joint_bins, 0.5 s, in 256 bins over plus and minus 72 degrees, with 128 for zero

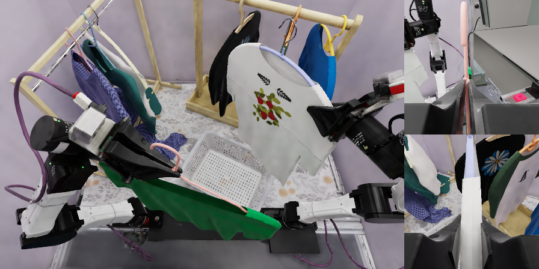R joints 83 59 126 -70 55 9, 144 -220 560, 89 46 -3, 46 -88 -11, 19. L joints -58 54 98 -16 48 -22, -30 87 607, -32 -89 31, -94 34 -1, 5. Camera -177 31 961, 52 2 -85, 2 -100 -1

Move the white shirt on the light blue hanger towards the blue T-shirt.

89 106 129 128 71 117 0 128 128 128 128 128 128 0
